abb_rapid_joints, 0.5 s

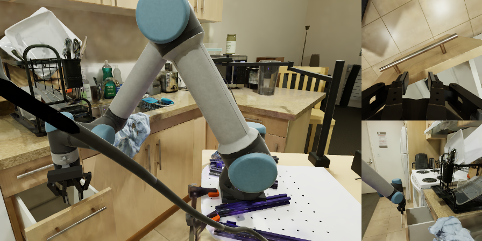R joints -185 -59 113 -147 -94 -122, 573 68 -119, 5 -8 -100, 89 46 1, 33. Camera 150 680 370, 8 -95 -31, -100 -9 0
MoveAbsJ [-184.7,-58.8,112.6,-147.3,-94.5,-122.2], vmax, fine, tool0;
g_MoveTo 32.6;

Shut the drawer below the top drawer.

MoveAbsJ [-180.2,-52.8,121.6,-166.7,-96.6,-141.0], vmax, fine, tool0;
g_MoveTo 32.7;
